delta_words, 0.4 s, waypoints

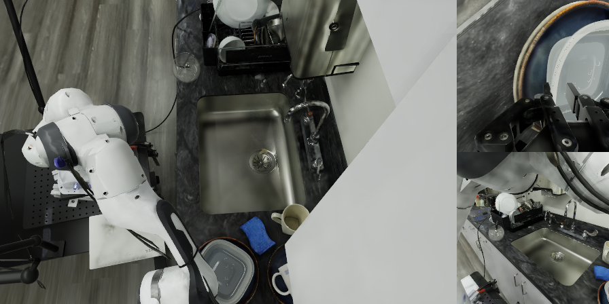R -49 1082 68, 28 89 36, 47 -45 76, 24. Camera 1152, 1 89 45, 100 -1 0

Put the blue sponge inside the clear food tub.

R left 4 up 56 away 2 tipnear 5 cw 4 tipleft 1 open 23
